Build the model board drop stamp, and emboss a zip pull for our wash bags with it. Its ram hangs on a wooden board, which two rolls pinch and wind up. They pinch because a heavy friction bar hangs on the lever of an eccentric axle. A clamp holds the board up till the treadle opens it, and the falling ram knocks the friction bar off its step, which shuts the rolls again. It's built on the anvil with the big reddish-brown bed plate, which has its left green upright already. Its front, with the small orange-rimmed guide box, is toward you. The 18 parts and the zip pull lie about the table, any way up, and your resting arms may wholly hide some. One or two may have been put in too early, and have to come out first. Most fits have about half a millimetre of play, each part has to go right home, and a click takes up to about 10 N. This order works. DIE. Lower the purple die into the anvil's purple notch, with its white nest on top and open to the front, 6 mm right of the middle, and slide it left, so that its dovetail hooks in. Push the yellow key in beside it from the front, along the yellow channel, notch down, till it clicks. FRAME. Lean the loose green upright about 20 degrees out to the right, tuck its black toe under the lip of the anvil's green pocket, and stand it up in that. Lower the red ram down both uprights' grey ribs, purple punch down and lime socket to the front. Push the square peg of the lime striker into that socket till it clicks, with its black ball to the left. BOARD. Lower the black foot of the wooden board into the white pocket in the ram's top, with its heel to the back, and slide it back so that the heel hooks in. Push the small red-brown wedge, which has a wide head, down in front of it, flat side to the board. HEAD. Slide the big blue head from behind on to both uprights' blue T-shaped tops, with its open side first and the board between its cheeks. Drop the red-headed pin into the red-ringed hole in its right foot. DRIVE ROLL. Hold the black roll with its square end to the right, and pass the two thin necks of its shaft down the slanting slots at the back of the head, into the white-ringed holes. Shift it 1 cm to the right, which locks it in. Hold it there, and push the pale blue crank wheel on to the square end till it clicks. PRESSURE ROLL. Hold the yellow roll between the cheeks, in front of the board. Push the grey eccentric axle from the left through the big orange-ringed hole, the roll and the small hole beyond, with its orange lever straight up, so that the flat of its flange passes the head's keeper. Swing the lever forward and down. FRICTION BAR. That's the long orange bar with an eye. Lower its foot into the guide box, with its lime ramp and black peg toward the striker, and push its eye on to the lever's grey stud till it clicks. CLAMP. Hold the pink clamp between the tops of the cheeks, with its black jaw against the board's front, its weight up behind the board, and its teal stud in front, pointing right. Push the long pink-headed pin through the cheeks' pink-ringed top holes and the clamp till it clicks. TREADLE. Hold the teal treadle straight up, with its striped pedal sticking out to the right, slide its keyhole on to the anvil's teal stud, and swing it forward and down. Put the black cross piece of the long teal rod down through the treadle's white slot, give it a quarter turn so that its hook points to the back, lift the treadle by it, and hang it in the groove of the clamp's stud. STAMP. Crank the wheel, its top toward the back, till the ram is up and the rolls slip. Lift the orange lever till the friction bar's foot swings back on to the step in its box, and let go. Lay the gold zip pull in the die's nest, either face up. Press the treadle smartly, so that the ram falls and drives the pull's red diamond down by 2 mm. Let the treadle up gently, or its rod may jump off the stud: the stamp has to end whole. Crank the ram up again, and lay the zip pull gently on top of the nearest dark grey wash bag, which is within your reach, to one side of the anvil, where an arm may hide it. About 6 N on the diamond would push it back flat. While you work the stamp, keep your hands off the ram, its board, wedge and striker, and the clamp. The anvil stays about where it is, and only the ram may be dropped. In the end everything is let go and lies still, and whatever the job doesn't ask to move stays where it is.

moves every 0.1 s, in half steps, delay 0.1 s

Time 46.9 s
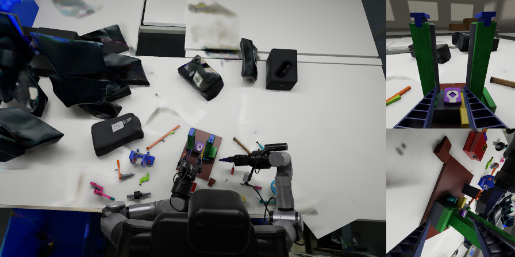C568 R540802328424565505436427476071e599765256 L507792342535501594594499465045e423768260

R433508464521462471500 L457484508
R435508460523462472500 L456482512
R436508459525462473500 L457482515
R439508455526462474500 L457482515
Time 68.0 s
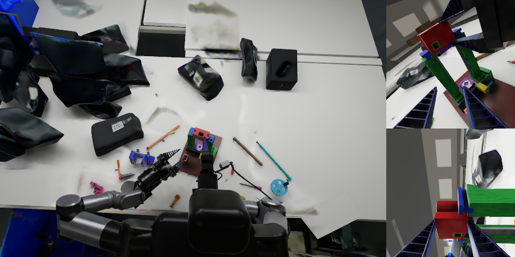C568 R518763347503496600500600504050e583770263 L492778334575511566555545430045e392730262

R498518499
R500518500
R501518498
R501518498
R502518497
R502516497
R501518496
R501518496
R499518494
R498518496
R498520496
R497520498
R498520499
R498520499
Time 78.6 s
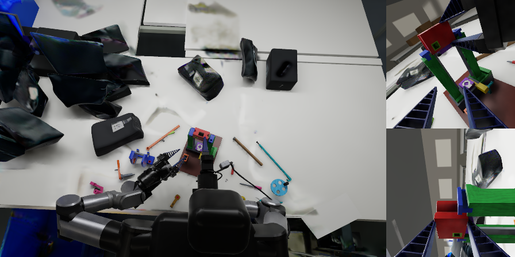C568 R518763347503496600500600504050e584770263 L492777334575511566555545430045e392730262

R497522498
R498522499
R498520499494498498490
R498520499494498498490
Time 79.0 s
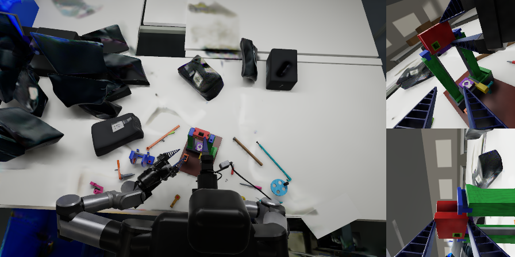C568 R518763347504496600500600504050e583770263 L492777334575511566555545430045e392730262

R500520500494500498490
R501518498
R501518498
R501518496
R501518496
R501518496
R501520496
R499520494
R499520494
R499520494
R498522496
R498522496
R498522496
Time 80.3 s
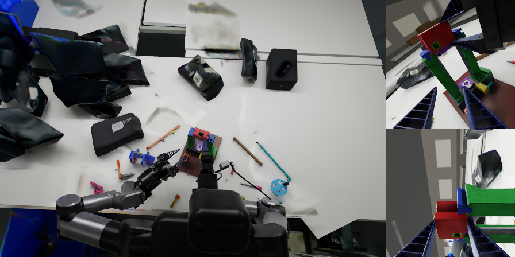C568 R518764347504497600499600504050e583770263 L492777334575511566555545430045e392730262

R497522498
R498520499
R499520497
R499520497
R501520498
R501520498
R501520496
R501520496
R501520496
R499520494
R499520494
R499520494
R499522494
R498522496
R498522496
R498522496
R498522496
R498522499
R499520497
R499520497
R499520497
R500500500500500500490
hold
hold
R500504500
R500504500
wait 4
R501496498496500495490
R499490497493500488490
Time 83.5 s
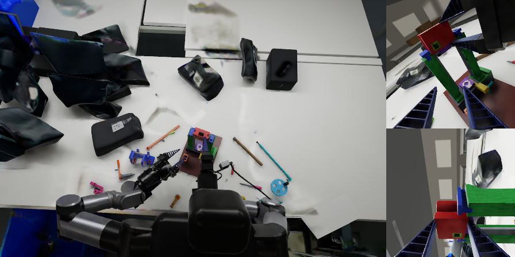C568 R518763347504497600500600503050e583770263 L492777334575511566555545430045e392730262

R499484497492500487490
R501482498493500488490
R502480497495500490490
R501472498496498488490
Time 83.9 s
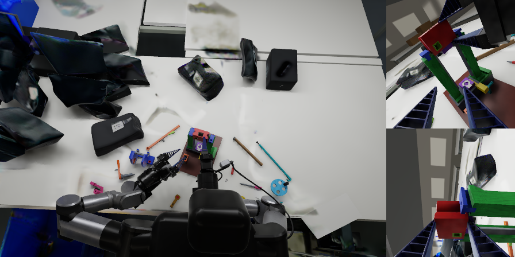C568 R518763346503503600510599496050e583769264 L492777334575511566555545430045e392730262

R500476500
R501482503
R502490501
R502490501
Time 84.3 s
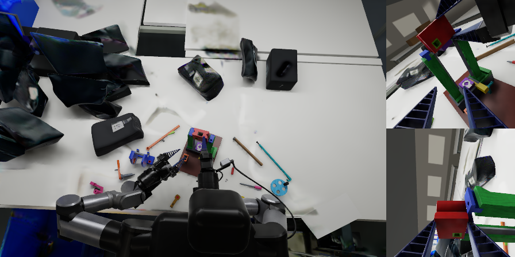C568 R517761346503505600515599494050e583769266 L492777334575511566555545430045e392730262

R502490501
R501488503
R501490503
R500494500
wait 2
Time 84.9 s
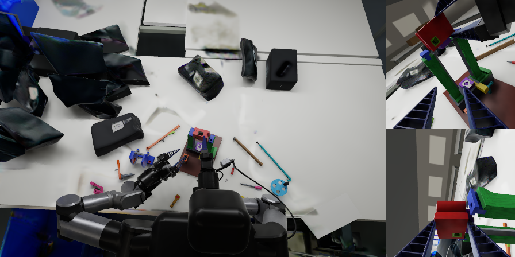C568 R518760346503504600514599495050e583769266 L492777334575511566555545430045e392730262

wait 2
R499504502500502500490
R501506503501504498490
R501510503
R500512500
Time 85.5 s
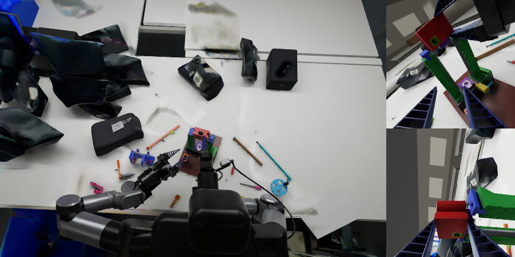C568 R518760347504504600515599496050e582769266 L492777334575511566555545430045e392730262

R498512499
R498512499
R500512500
R500512500
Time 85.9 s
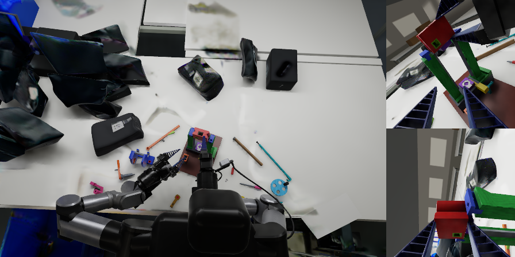C568 R518761347505504600515599496050e582769265 L492777334575511566555545430045e392730262

R499508502
R496506502
R496504502
R494502501
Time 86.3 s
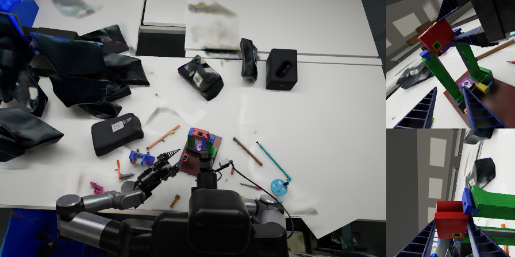C568 R517762347505504600515599496050e581769265 L492777334575511566555545430045e392730262

R497506501503500507490
R500510500506500516490
R501514498508500517490
R501516498506500516490
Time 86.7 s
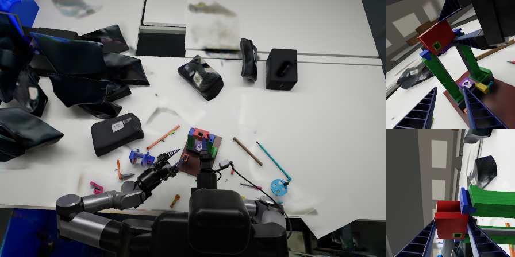C568 R518763347506501600507600499050e582770264 L492777334575511566555545430045e392730262

R500516500502498508490
R498518499
R500500500500500500490
R500500500
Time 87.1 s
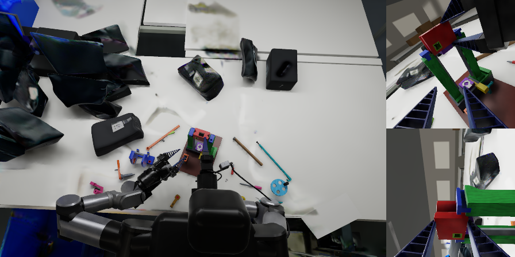C568 R518764347506498600502600502050e582770263 L492777334575511566555545430045e392730262

hold
hold
hold
R498494499497498493490
R498484499494498484490
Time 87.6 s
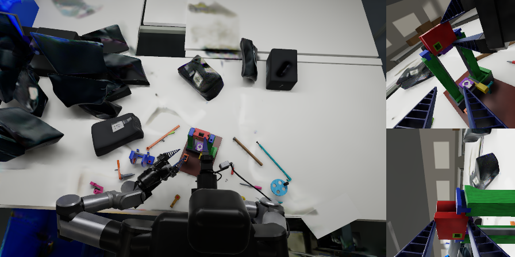C568 R518764347505499600503600501050e582770263 L492777334575511566555545430045e392730262

R497474501493498481490
R499472502494500484490
R499482502497500493490
R499492502
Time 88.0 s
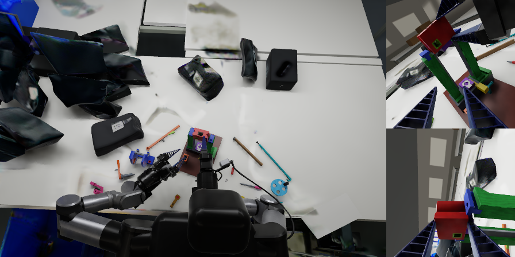C568 R518761347505504600515599496050e582769265 L492777334575511566555545430045e392730262

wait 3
R502498501501502498490
R502500501503506499490
R502504501
R500508500
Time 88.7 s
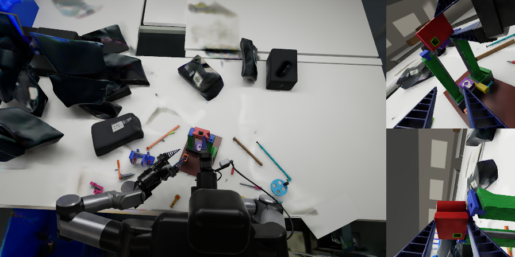C568 R518760347507503600515599497050e580769266 L492777334575511566555545430045e392730262

R498510499
R499510497
R499512497
R500510500
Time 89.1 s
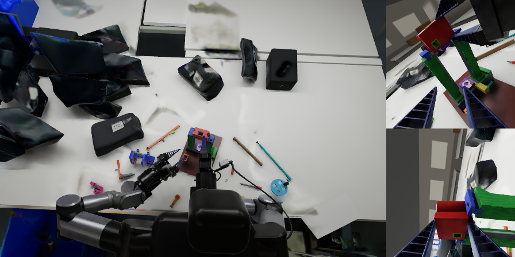C568 R518761347507502600515599497050e580770265 L492777334575511566555545430045e392730262

R500508500
R497504501
R496504499
R496502499
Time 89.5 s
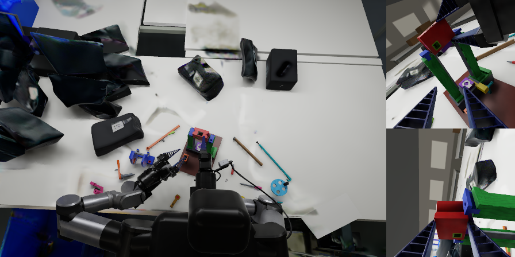C568 R518762347507502600515599497050e580770265 L492777334575511566555545430045e392730262

R498506499502500508490
R498510499505500515490
R499514497506498516490
R499516497506498516490
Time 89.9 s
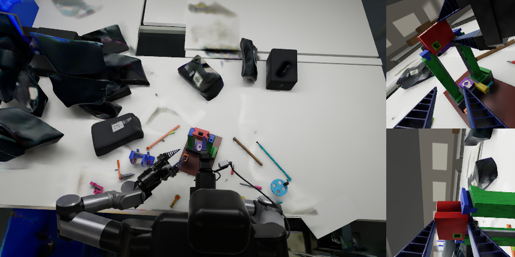C568 R518763347508500600507600499050e580770264 L492777334575511566555545430045e392730262

R499516497502500508490
R499518497
R499514497
R500500500500500500490
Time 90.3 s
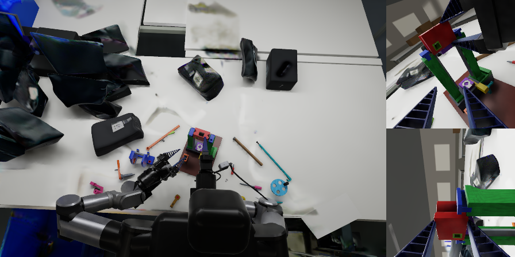C568 R518764347508498600501600502050e581771263 L492777334575511566555545430045e392730262

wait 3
R500506500
R500510500
R498510499
R500508500
